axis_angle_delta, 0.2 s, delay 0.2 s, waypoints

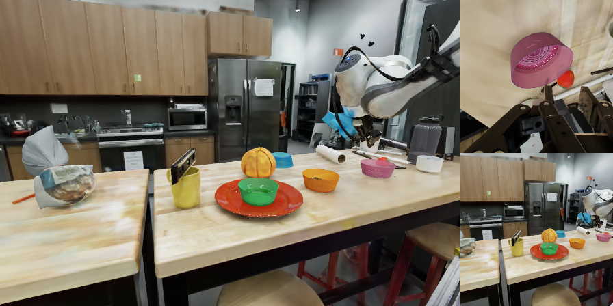R 370 -291 144, 2 -67 -75, 85 -38 36, 34. Camera 45 582 299, 78 -58 -24, -60 -80 -1

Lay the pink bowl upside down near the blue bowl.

position: -6.1 -3.0 -3.8; rotation: -0.78 0.61 -0.13 23.1; gripper: 3.4
